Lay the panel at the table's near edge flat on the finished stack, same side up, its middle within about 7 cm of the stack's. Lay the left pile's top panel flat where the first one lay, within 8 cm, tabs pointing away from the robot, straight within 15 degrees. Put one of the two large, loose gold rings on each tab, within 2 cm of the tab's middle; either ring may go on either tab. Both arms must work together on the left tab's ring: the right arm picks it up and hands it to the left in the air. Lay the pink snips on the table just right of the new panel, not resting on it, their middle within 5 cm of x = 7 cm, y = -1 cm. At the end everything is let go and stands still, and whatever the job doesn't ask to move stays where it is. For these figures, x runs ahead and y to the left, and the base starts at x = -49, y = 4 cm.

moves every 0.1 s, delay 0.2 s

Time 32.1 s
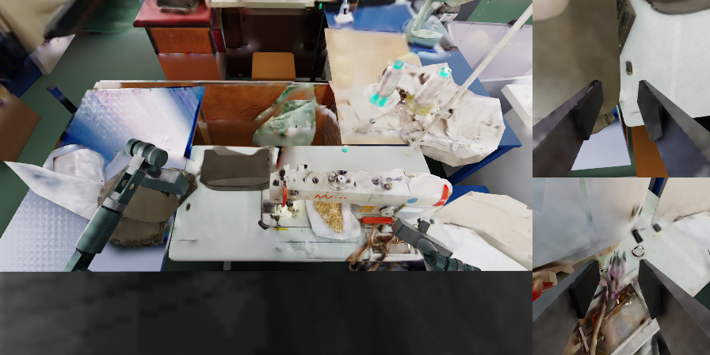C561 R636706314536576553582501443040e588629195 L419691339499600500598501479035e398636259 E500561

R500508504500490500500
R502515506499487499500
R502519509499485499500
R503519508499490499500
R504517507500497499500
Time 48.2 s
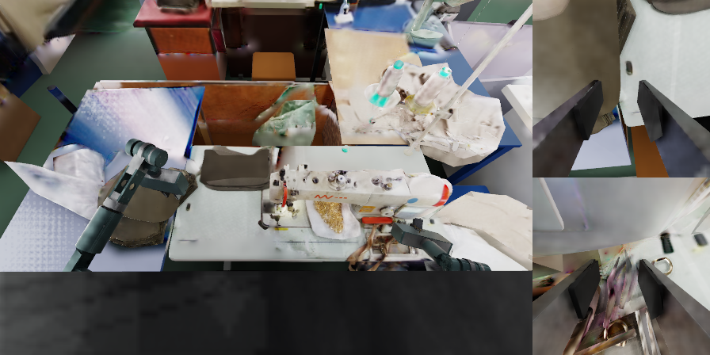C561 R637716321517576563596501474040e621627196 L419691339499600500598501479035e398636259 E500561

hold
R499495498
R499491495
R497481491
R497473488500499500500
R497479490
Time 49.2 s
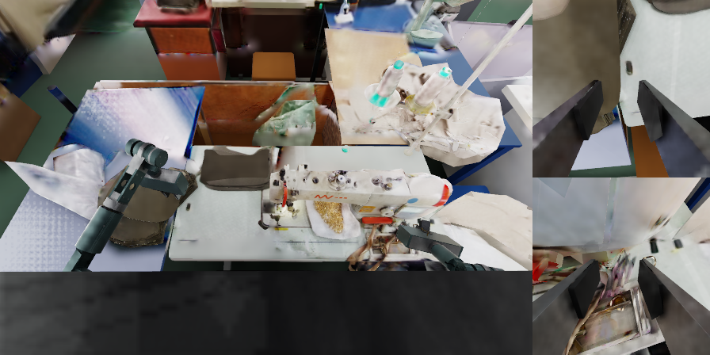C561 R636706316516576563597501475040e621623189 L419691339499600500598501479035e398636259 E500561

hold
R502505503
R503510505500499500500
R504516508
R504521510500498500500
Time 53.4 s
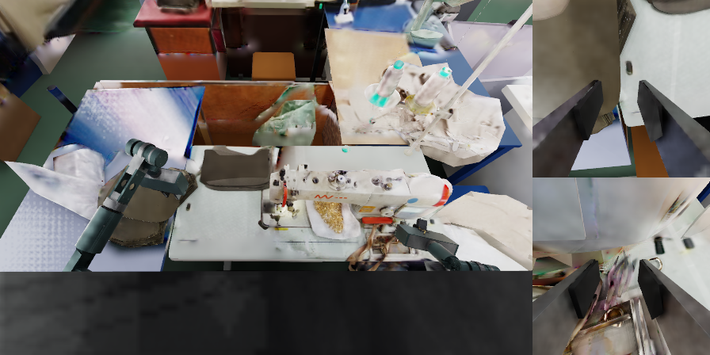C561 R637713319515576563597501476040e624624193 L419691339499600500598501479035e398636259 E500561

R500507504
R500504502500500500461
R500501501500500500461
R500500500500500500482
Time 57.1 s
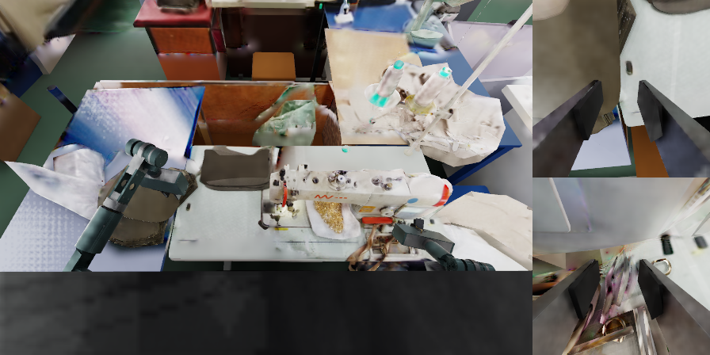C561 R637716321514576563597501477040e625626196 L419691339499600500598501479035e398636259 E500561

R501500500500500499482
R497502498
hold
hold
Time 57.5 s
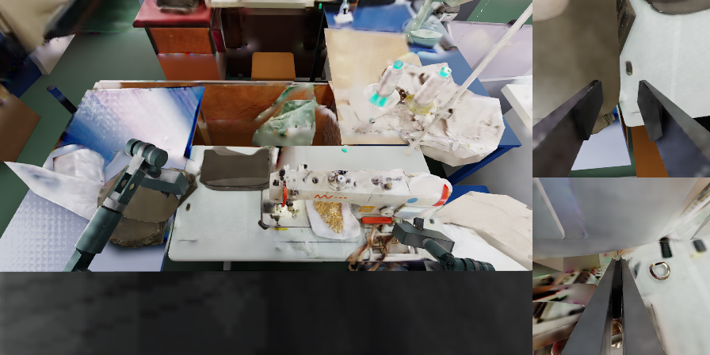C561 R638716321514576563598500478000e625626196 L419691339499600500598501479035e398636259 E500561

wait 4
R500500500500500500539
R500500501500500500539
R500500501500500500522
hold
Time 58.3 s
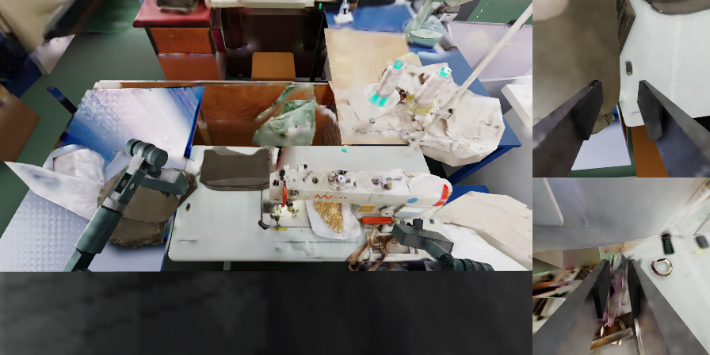C561 R637717320514576563598500478040e625626196 L419691339499600500598501479035e398636259 E500561

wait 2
R499495498
R499491496
R498482492500499500500
R497475488
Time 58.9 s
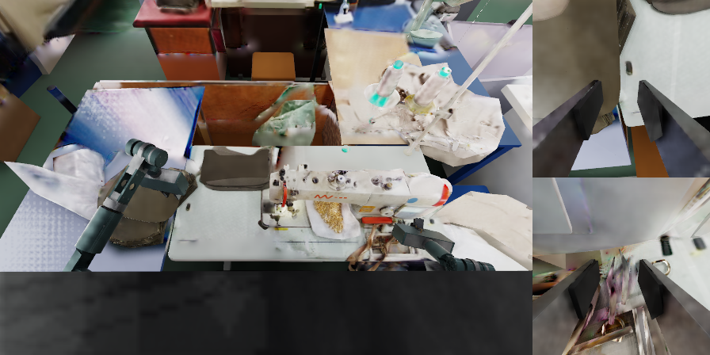C561 R637714320514576563598500478040e625625194 L419691339499600500598501479035e398636259 E500561

R498480490
R498487493
R499494496
hold
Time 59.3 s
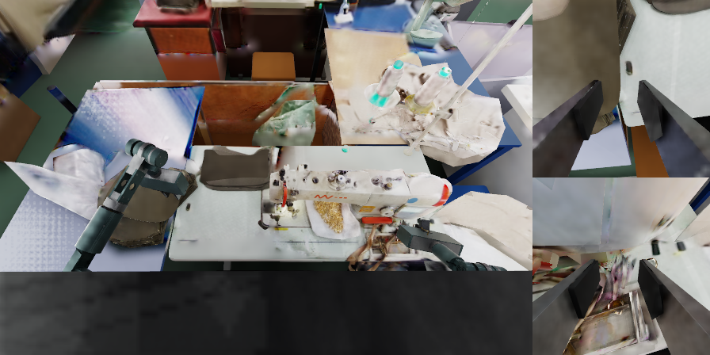C561 R636706316514576563598500479040e626622190 L419691339499600500598501479035e398636259 E500561

hold
hold
R501506503500497501500
R501511505500494501500
R503517507500493499500
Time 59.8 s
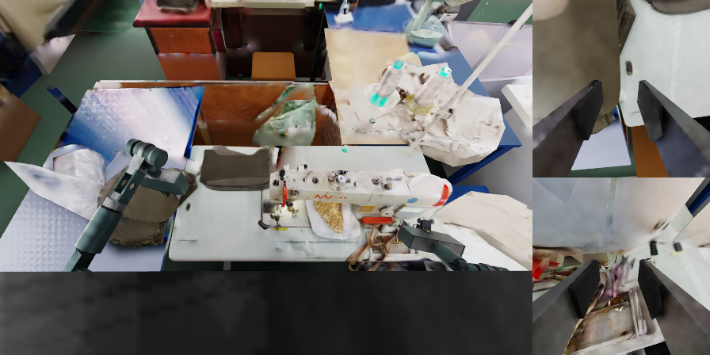C561 R635706317512576564598502480040e628621190 L419691339499600500598501479035e398636259 E500561

R502522509500494500500
R502519508500497500500
R502514507
R500510505
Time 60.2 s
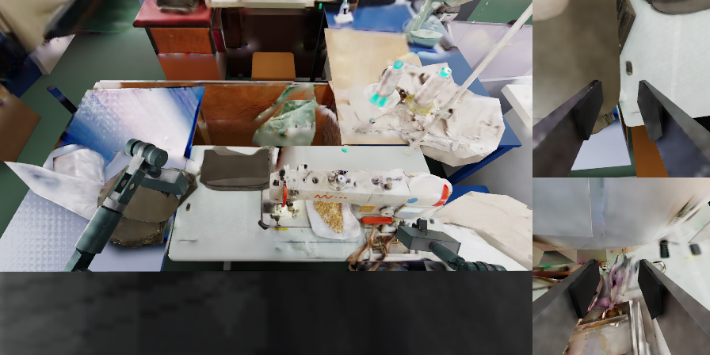C561 R638714319507576564599501487040e636620195 L419691339499600500598501479035e398636259 E500561

R500507503
R500503502500499500461
R500501501500499500461
R500501500500500500483
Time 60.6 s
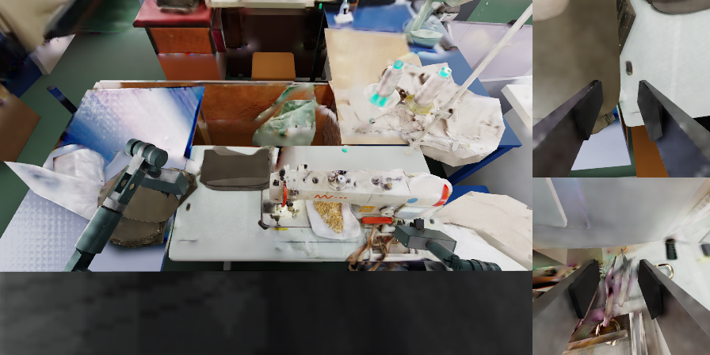C561 R637716321507576564599501487018e636622197 L419691339499600500598501479035e398636259 E500561

hold
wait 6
R500500500500500500539
R500500500500500500539
R500500500500500500522
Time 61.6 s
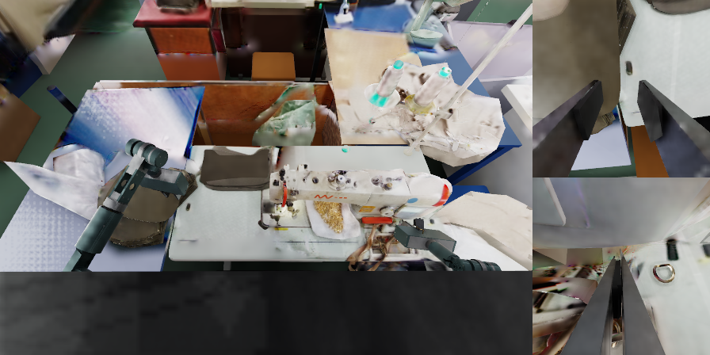C561 R637716321507576565599501488017e637621197 L419691339499600500598501479035e398636259 E500561

hold
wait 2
R499495498
R499490496
R499481491
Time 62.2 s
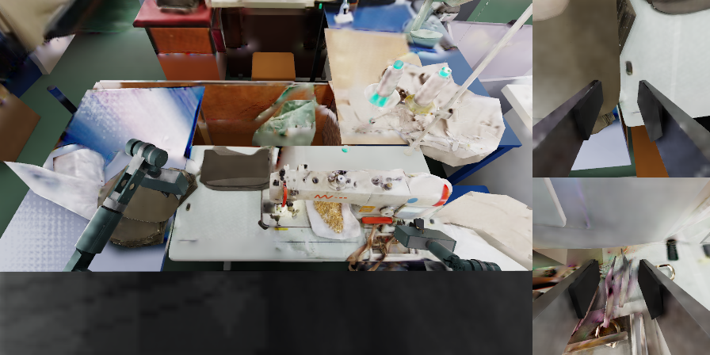C561 R637716320507576564599501488040e637621196 L419691339499600500598501479035e398636259 E500561

R498473487499500499500
R499478489
R499486493
R500494497
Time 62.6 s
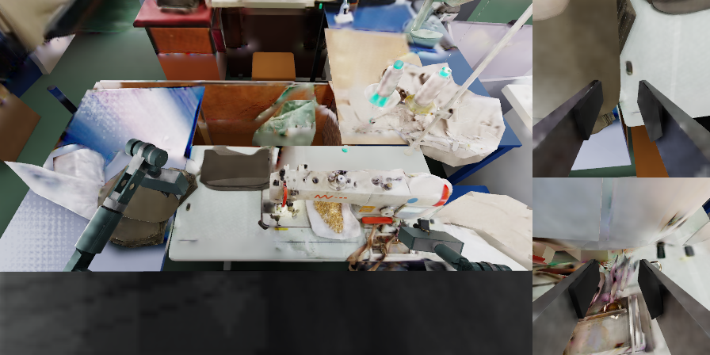C561 R636707317507576564599501488040e636618192 L419691339499600500598501479035e398636259 E500561

hold
hold
hold
R500505503500497500500
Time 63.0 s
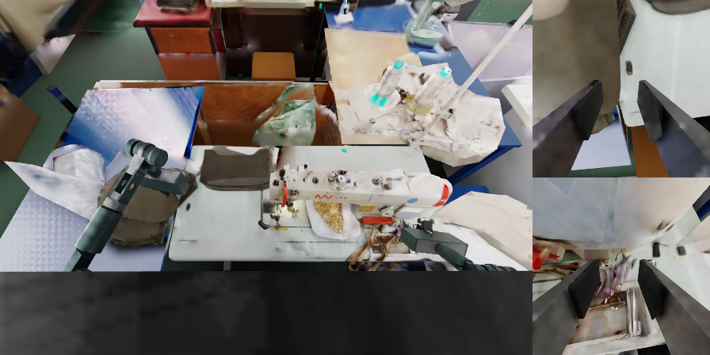C561 R636706315508577564599500488040e638617191 L419691339499600500598501479035e398636259 E500561

R501510506501495500500
R502516510500494500500
R502522512500493500500
R501518510500496499500
R501514506
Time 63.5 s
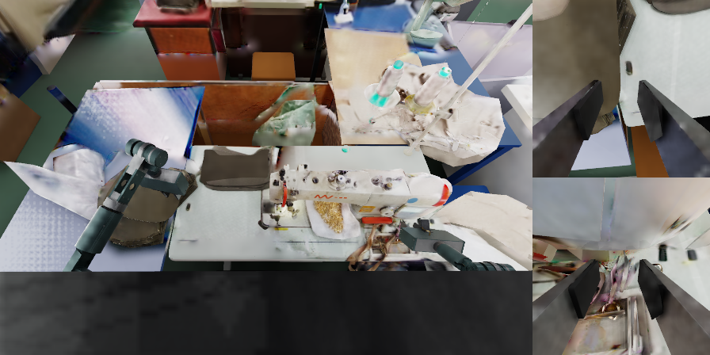C561 R637712319502576565600501496040e643616195 L419691339499600500598501479035e398636259 E500561

R500510505
R499506505
R500504502500500500461
R500501501500500500461
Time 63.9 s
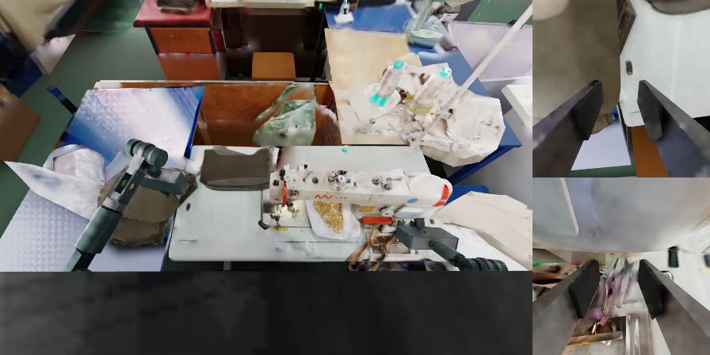C561 R637716322502576565600500497040e645618200 L419691339499600500598501479035e398636259 E500561

R500500500500500500482
hold
hold
hold
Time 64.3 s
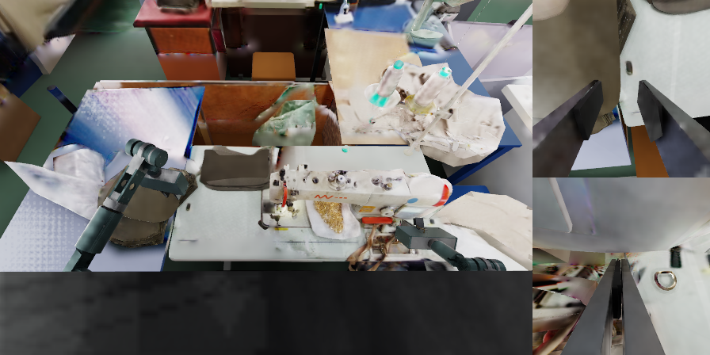C561 R637716322502576565600500496000e645618200 L419691339499600500598501479035e398636259 E500561

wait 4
R500500500500500500539
R500501500500500500539
R500501500500500500522
hold
hold
hold
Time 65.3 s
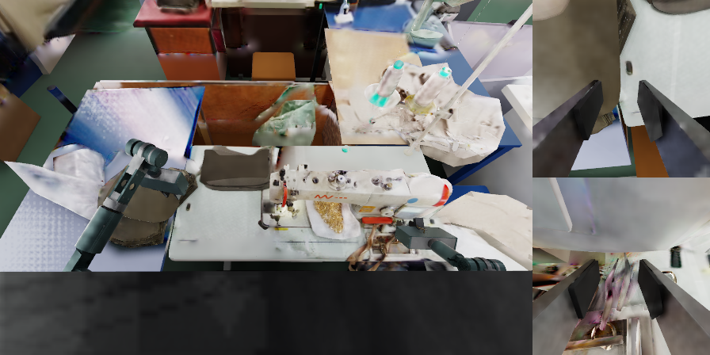C561 R637716322502576565600500496040e645618200 L419691339499600500598501479035e398636259 E500561

R500495498
R500490496
R500481491
R500474487
R500479489
R500487493
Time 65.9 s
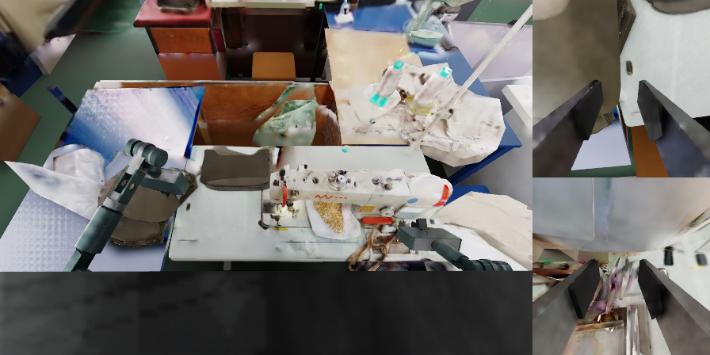C561 R637711319502576565600500496040e645616197 L419691339499600500598501479035e398636259 E500561

R500494497
hold
hold
hold
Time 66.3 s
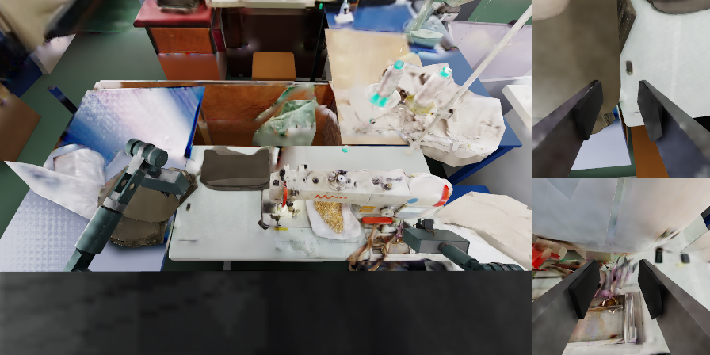C561 R637706316502576565600500497040e645613193 L419691339499600500598501479035e398636259 E500561

R500506501500502501500e495505501
R501511503500504501500e485511501
R501517506500505500500
R500521509500505500500
R500518508500503500500
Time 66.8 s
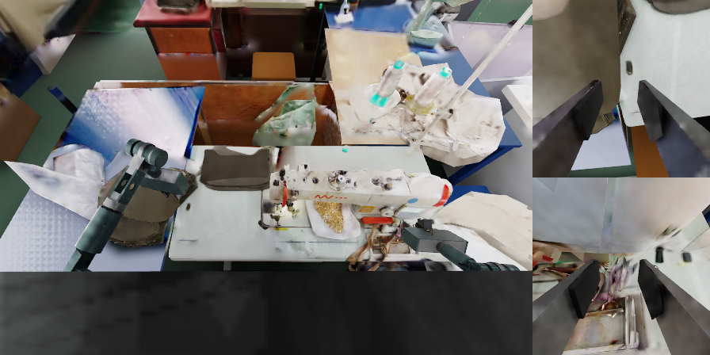C561 R637709318505576565600501492040e642616194 L419691339499600500598501479035e398636259 E500561

R500512507
R500509505
R500507503
R500504501500500500461
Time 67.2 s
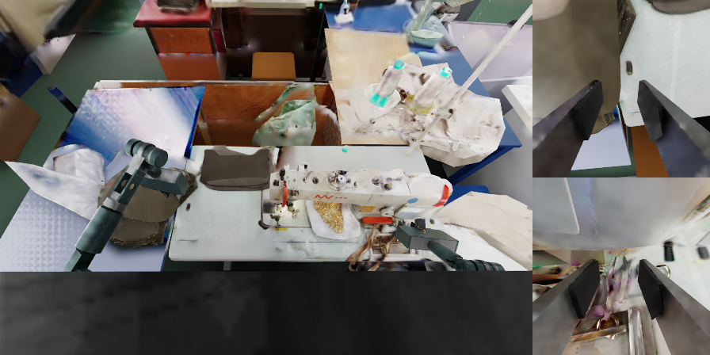C561 R637715321506576564599501489040e637621197 L419691339499600500598501479035e398636259 E500561

R500501501500500500461
R500500500500500500483
hold
hold
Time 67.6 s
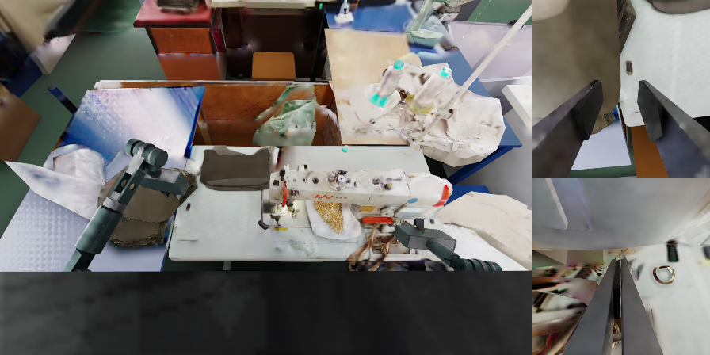C561 R637716321507576564599501489000e637621198 L419691339499600500598501479035e398636259 E500561

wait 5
R500501500500500500539
R500500500500500500539
R500500500500500500522
hold
hold
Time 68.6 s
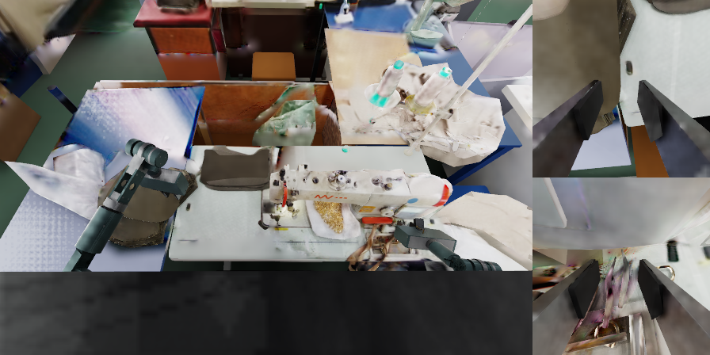C561 R637716321507576564599501489040e637621197 L419691339499600500598501479035e398636259 E500561

hold
R499495498
R499490496
R499481491
R499474488
R499479490
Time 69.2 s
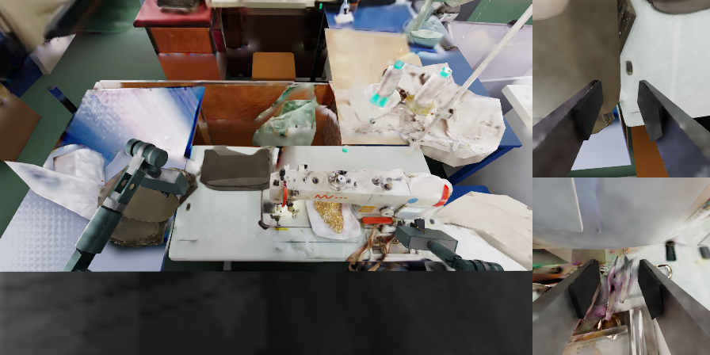C561 R637712319506576564599501489040e637620195 L419691339499600500598501479035e398636259 E500561

R499486493
R500494496
hold
hold
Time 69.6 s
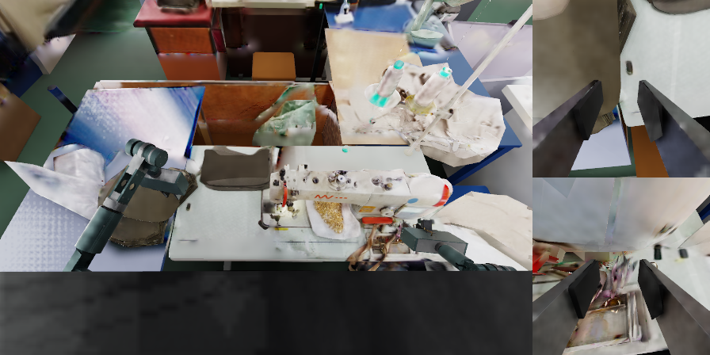C561 R636706316506576564599501490040e637617190 L419691339499600500598501479035e398636259 E500561

hold
R501505502
R501510504
R502517507500501500500
R502522509
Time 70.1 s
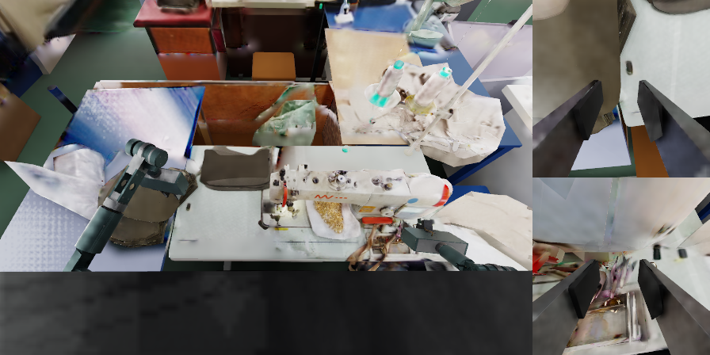C561 R637707317506576564599501489040e637618191 L419691339499600500598501479035e398636259 E500561

R501518508
R500513506
R500509505
R500507504
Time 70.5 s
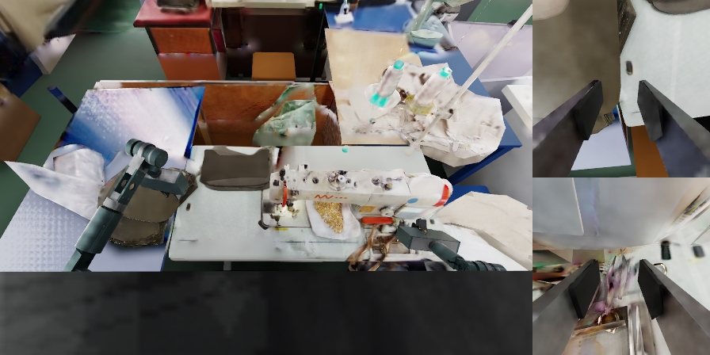C561 R638715320507576564599501488040e637621196 L419691339499600500598501479035e398636259 E500561

R500504502500500500461
R500501500500500500461
R500500500500500500483
hold
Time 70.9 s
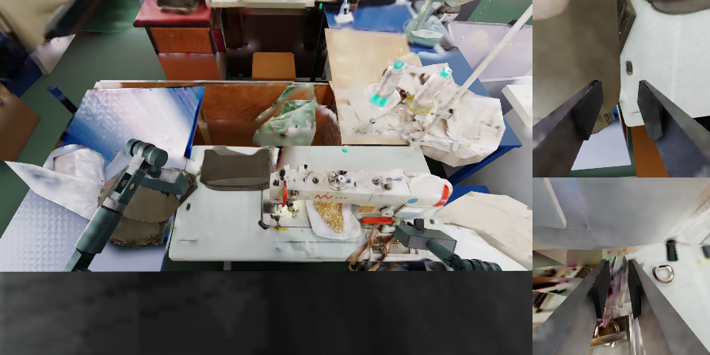C561 R638716321507576564599501488000e637622197 L419691339499600500598501479035e398636259 E500561

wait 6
R500501500500500500539
R500501500500500500539
R500500500500500500522
hold
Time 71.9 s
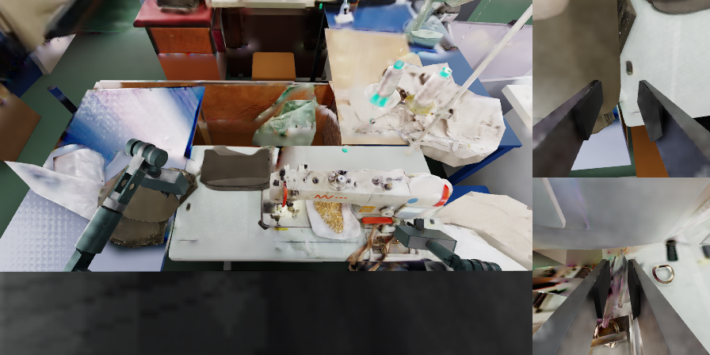C561 R638716321507576564599501488040e637622197 L419691339499600500598501479035e398636259 E500561

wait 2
R500495497
R499490495
R499482490
R499474487
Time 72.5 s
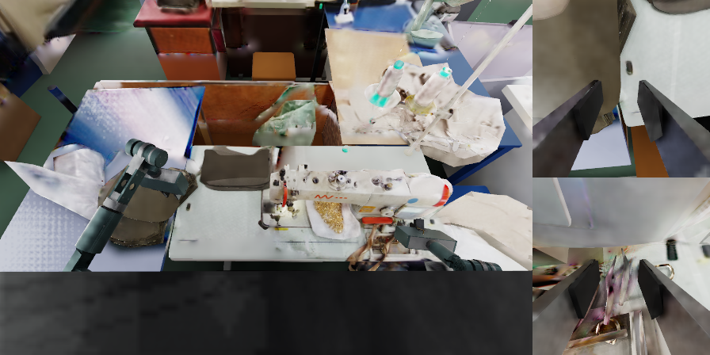C561 R637715320507576564599501489040e637620195 L419691339499600500598501479035e398636259 E500561

R500479489
R500486492
R500493496
hold
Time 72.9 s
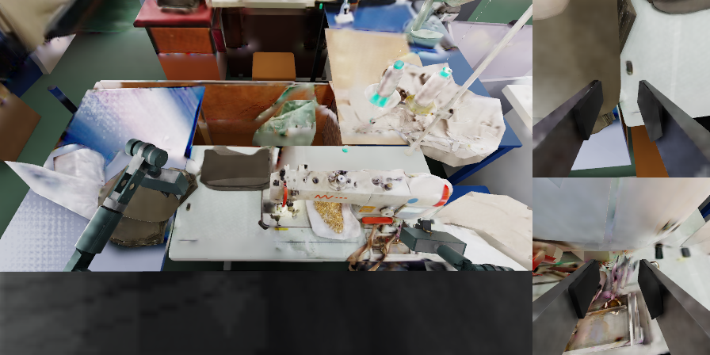C561 R637706316507576564599501488040e637617190 L419691339499600500598501479035e398636259 E500561

hold
hold
R500506503500497500500
R501511506500495499500
R502517509500494499500
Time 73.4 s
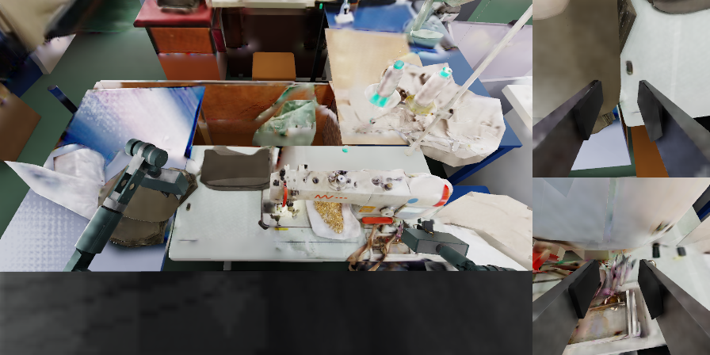C561 R637706316506576565599501490040e639616191 L419691339499600500598501479035e398636259 E500561

R500521512500494500500
R501519510500496500500
R501514507
R500510504
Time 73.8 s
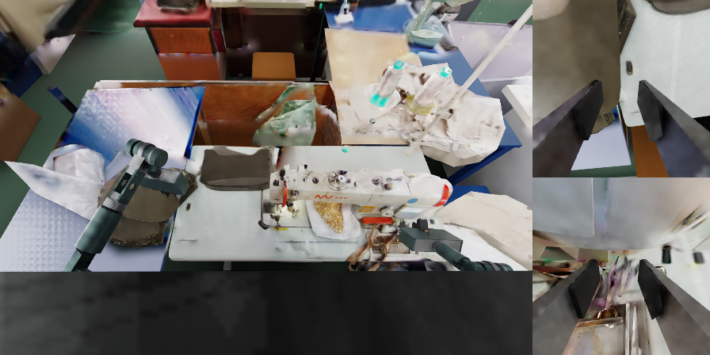C561 R637714320501576565600501497040e645616197 L419691339499600500598501479035e398636259 E500561

R499507504
R500504502500500500461
R500501501500500499461
R500501500500500499482
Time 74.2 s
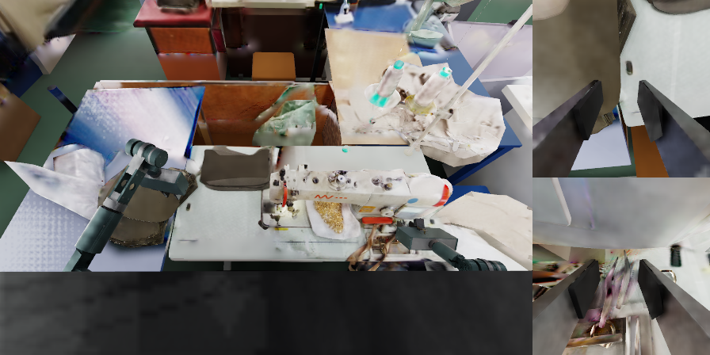C561 R637716322501576565600501497019e646617200 L419691339499600500598501479035e398636259 E500561

hold
hold
hold
hold
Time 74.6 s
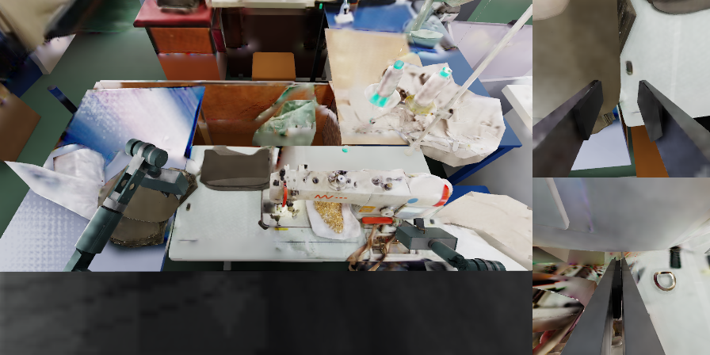C561 R637716322502576565600500497000e645618200 L419691339499600500598501479035e398636259 E500561

hold
hold
hold
R500500500500500500539
R500500500500500500539
R500500500500500500522
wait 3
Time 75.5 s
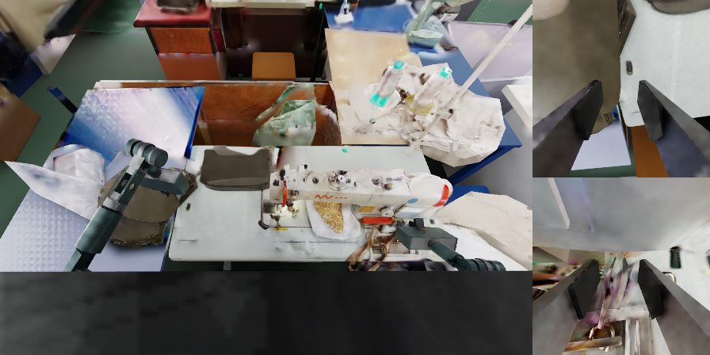C561 R637716322502576565600500497040e645617199 L419691339499600500598501479035e398636259 E500561

R500495497
R500490495
R500481490
R500473487499500501500
R500478489
R500485493
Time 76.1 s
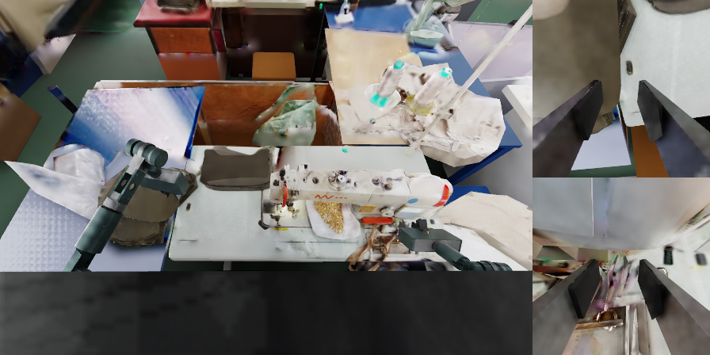C561 R637711318502576565600500497040e645615196 L419691339499600500598501479035e398636259 E500561

R500494496
hold
hold
hold
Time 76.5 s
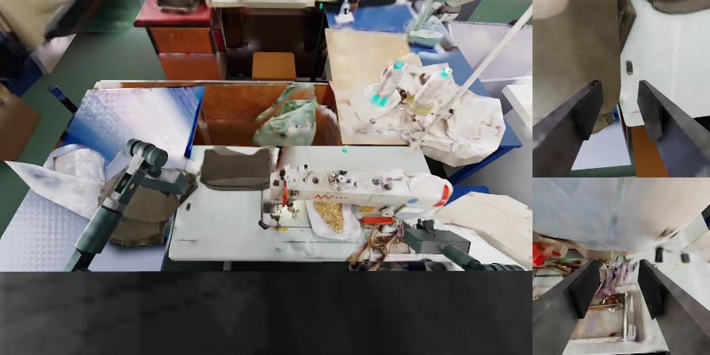C561 R637706316501577564600501497040e647612193 L419691339499600500598501479035e398636259 E500561

R500505502
R500510505500499500500
R500517509
R500522511500498500500
R500518509
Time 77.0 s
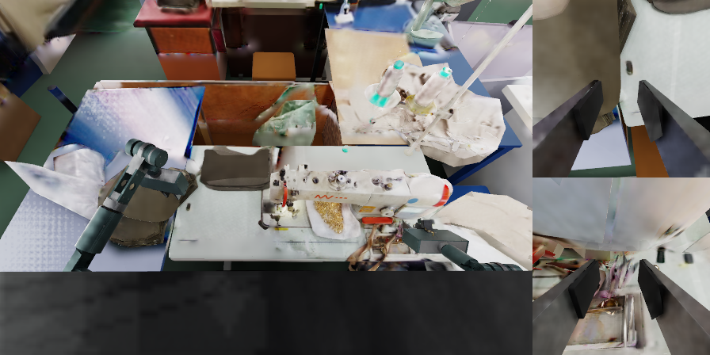C561 R637710318501577564600501498040e647613195 L419691339499600500598501479035e398636259 E500561

R500513506
R499509505
R500507504
R500504502500500500461
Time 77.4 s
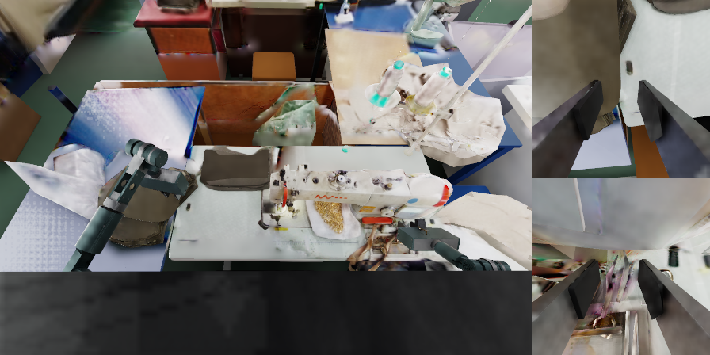C561 R637716321500576564600501500040e648616200 L419691339499600500598501479035e398636259 E500561

R500501501500500500461
R500500500500500500483
hold
hold
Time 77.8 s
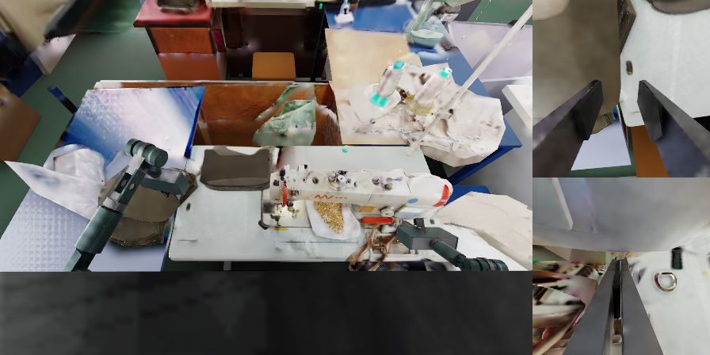C561 R637716321500576565600501500000e648616201 L419691339499600500598501479035e398636259 E500561

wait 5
R500500500500500500539
R500500500500500500539
R500500500500500500522
hold
hold
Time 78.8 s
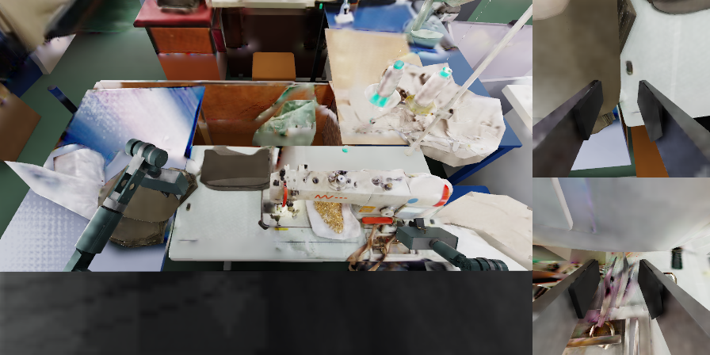C561 R637716321500576565600501500040e648616201 L419691339499600500598501479035e398636259 E500561

hold
R500495498
R500490496
R500481491
R500474488
R501479490
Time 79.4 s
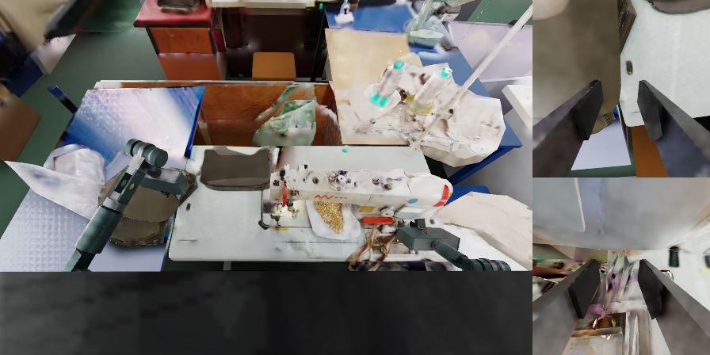C561 R637712319500577564600501499040e649614199 L419691339499600500598501479035e398636259 E500561

R501486493
R500494496
R500498498
hold
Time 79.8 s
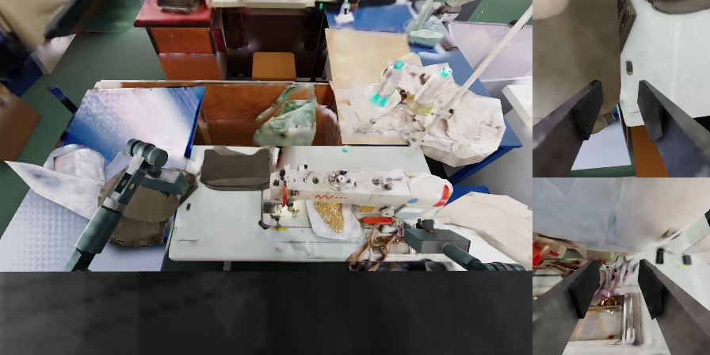C561 R637706316500577564600501499040e649611194 L419691339499600500598501479035e398636259 E500561

hold
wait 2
R499506502501500499500
R499511505
R498517508500501500500
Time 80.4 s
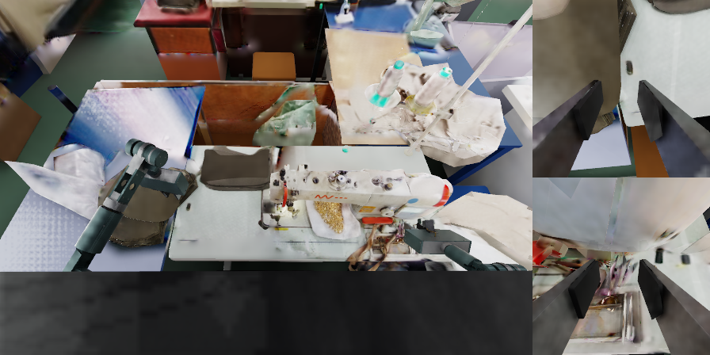C561 R637706317500576565600500500040e649612194 L419691339499600500598501479035e398636259 E500561

R499522510
R499518509
R500513507
R500510505
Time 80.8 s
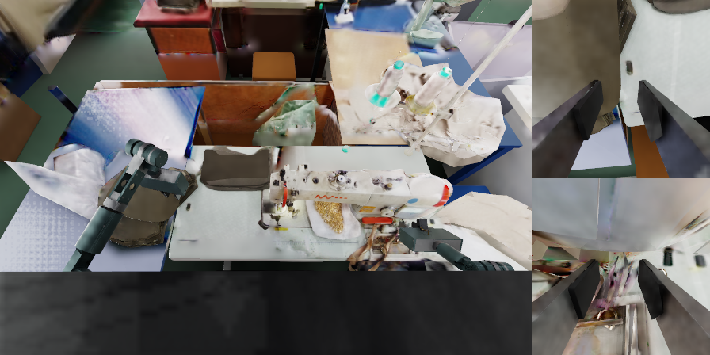C561 R637713319501576565600500498040e647615197 L419691339499600500598501479035e398636259 E500561

R500507503
R499504502500501500461
R500501501500501500461
R500500500500500500482
